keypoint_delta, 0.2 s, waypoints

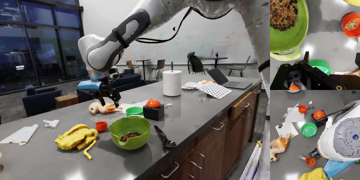R -146 250 654, 14 97 20, -87 3 49, 88. Camera 397, -2 25 97, 100 8 0

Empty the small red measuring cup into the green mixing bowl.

R456508511506497499517496516
